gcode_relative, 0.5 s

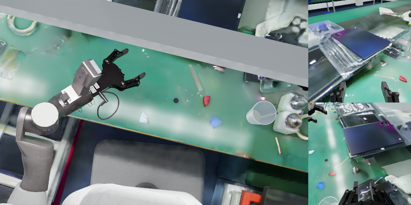R 413 -330 226, 36 73 -58, 89 -45 0, 24. L 389 61 177, 63 -73 -28, -75 -66 1, 70. Camera 151 -20 1113, 15 2 -99, 10 -99 0

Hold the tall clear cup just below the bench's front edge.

T1 G91 G1 X-11.0 Y-1.3 Z-10.8 A-4.4 B1.7 C9.2 S24.3
T2 G91 G1 X-15.4 Y-54.2 Z-19.4 A0.5 B0.0 C-6.5 S70.2
